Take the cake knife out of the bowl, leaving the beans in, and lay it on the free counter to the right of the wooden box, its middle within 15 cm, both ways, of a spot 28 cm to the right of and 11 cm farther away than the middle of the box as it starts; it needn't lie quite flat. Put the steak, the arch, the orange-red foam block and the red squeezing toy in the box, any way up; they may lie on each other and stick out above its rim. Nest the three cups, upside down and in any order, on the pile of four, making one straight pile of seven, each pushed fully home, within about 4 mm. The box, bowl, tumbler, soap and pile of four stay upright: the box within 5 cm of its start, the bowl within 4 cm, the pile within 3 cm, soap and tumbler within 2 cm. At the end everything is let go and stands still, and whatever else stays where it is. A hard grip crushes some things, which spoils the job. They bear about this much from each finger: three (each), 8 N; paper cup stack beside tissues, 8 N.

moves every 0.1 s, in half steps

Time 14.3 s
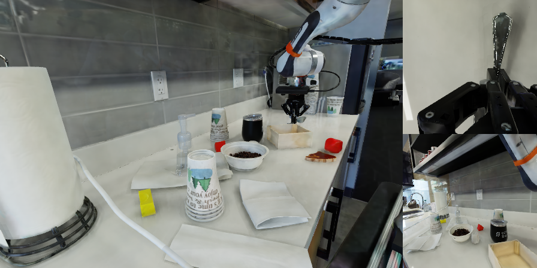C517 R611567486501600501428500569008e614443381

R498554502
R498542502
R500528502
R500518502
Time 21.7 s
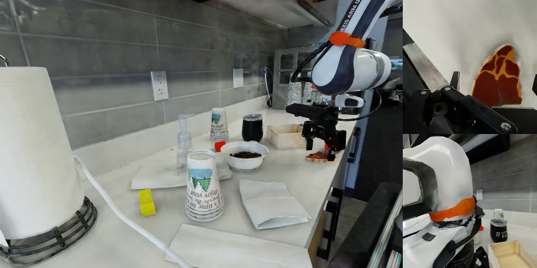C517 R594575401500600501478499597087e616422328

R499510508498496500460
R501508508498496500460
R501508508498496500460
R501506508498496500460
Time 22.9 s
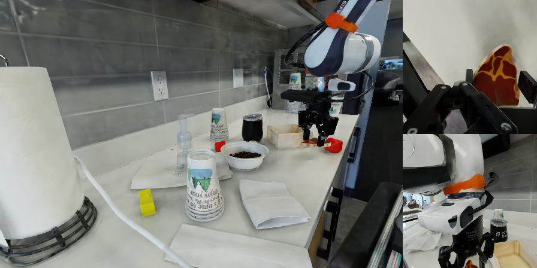C517 R591562409499600501474499597059e617422321

R433392589
R450426561
R469460533496504498490
R489488507494506497490
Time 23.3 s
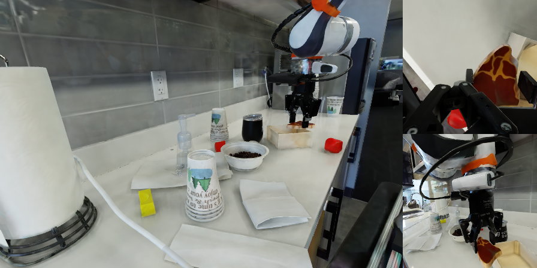C517 R583551420499600503473497596059e617422322

R497498494494506497490
R501496490494506497490
R501492490496506496490
R499490494498506498490
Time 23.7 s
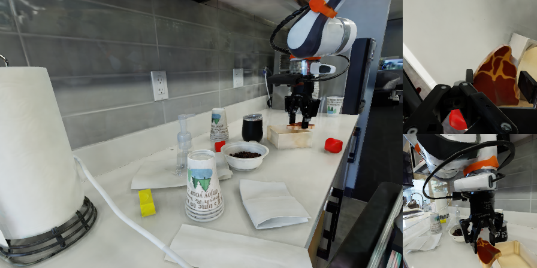C517 R583551419499600500475500597059e616422324

R500490496
R502494496
R502494496
R504496498
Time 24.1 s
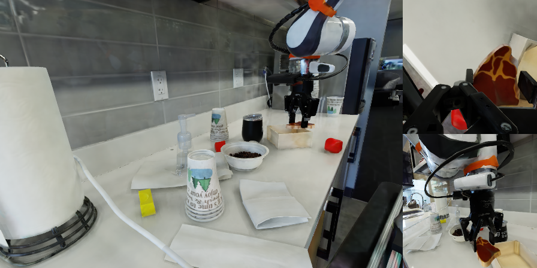C517 R583551419500600499476501597059e616422324

R504496498
R504498498
R504500498
R504502498
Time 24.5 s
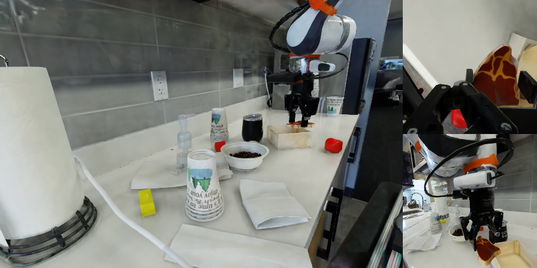C517 R583550419500600500476500597059e616422323

R504502498
R504502498
R504502498
R504502498
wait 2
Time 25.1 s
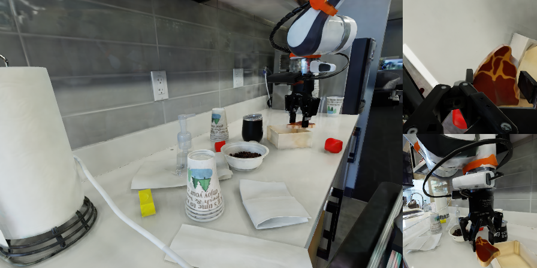C517 R583550418500600500476500597059e617422323

hold
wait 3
R503504526500486500490
R505508548500472500490
R505512570500460500490
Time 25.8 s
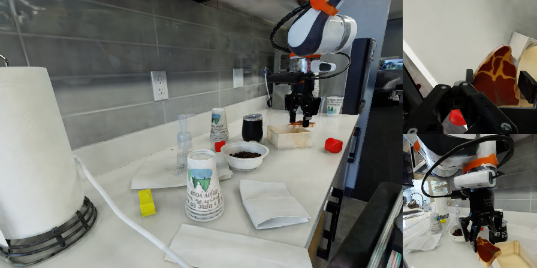C517 R584550420501600500469500595059e616422324

R505516588498454502490
R504522596498450502490
R502526600498450500490
R502528600498448500490
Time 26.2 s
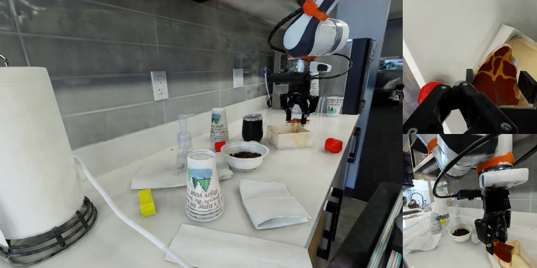C517 R586551430500600501449499586059e615423332

R500530600498448500490
R500532595498454500490
R501536586498458500490
R499540564498472500490
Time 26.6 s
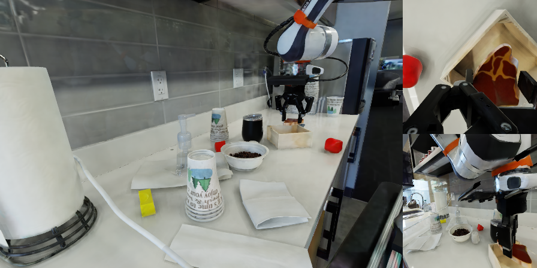C517 R586553440500600500432500573059e612424342

R497542547498482500490
R495544531498490502490
R496546524500492502490
R496558522500494502490
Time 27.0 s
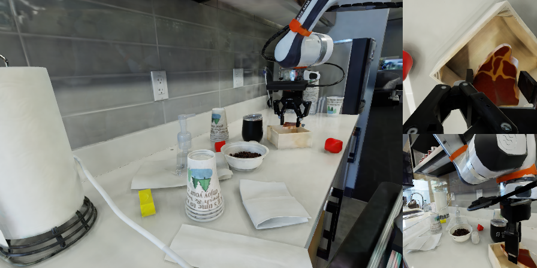C517 R586558443501600500429501570059e610425348

R496572521
R498580516
R497586514
R497576512
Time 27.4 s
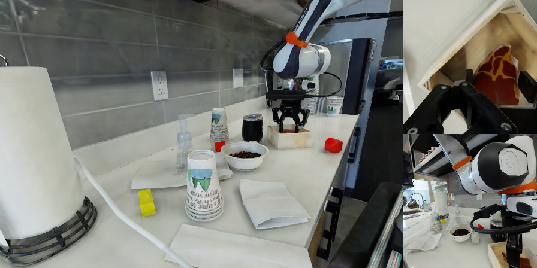C517 R586567444501600500428501570059e608427354

R497564510
R497542510
R497526510
R495516511500498504514
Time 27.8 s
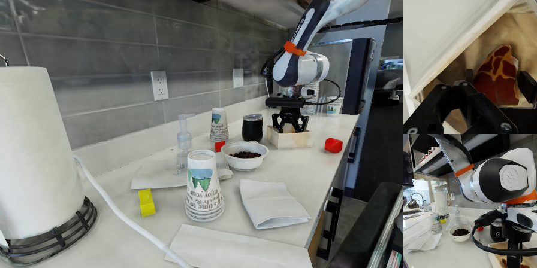C517 R586572444502600500428502570059e607429358

R495514511500498504511
R495514511500498504511
R497514508500498504505
R499468508
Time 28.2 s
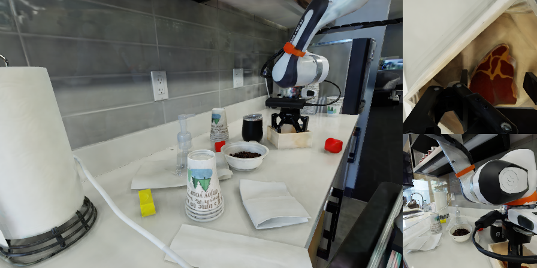C517 R586573444500600500428500569070e607429358

R501420506
R498378500
R497348488
R475350456
